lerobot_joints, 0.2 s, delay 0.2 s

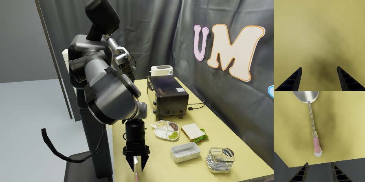R joints -25 -93 70 -134 -40 71 -95, 124 -442 71, -6 -31 -95, 96 -26 3, 39. L joints -53 91 -77 -133 47 64 -18, 288 345 117, 28 20 -94, 57 -82 0, 59. Camera 14 -826 728, 24 83 -50, 96 -28 -1
{"right_j1.pos": -24.8, "right_j2.pos": -93.3, "right_j3.pos": 69.8, "right_j4.pos": -134.2, "right_j5.pos": -39.6, "right_j6.pos": 71.2, "right_j7.pos": -95.3, "right_grip.pos": 37, "left_j1.pos": -52.9, "left_j2.pos": 90.9, "left_j3.pos": -77.4, "left_j4.pos": -132.7, "left_j5.pos": 47.2, "left_j6.pos": 64.1, "left_j7.pos": -18.5, "left_grip.pos": 58}

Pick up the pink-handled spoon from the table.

{"right_j1.pos": -23.8, "right_j2.pos": -94.8, "right_j3.pos": 71.2, "right_j4.pos": -134.2, "right_j5.pos": -37.7, "right_j6.pos": 69.7, "right_j7.pos": -98.8, "right_grip.pos": 38, "left_j1.pos": -52.9, "left_j2.pos": 90.9, "left_j3.pos": -77.4, "left_j4.pos": -132.7, "left_j5.pos": 47.2, "left_j6.pos": 64.1, "left_j7.pos": -18.5, "left_grip.pos": 58}
